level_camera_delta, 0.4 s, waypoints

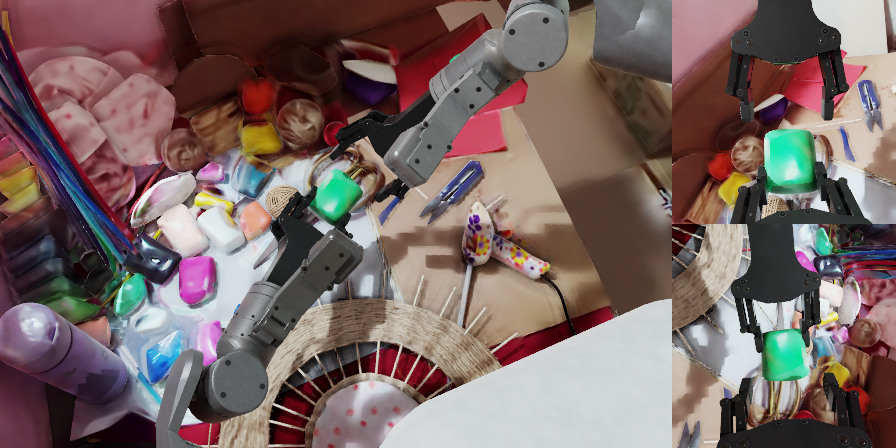R 30 680 351, -63 75 -21, -72 -46 52, 67. L -11 718 322, 39 27 88, 77 44 -47, 43. Camera 832, 0 92 39, 100 0 0

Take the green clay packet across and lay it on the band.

R484522494500500499501 L500500500500500500478
